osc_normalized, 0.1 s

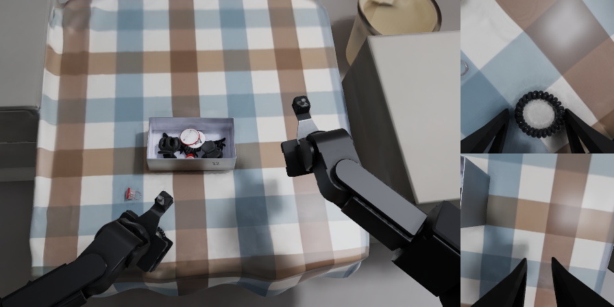R 551 -197 107, 30 5 -95, 17 -98 0, 28. L 428 105 13, 26 -22 -94, -65 -76 0, 62. Camera 224 24 916, 39 -10 -92, -8 -99 7

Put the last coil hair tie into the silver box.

[0.000, 0.000, 0.000, 0.000, 0.000, 0.000, 0.42, 0.000, 0.000, 0.000, 0.002, -0.004, 0.002, 0.58]
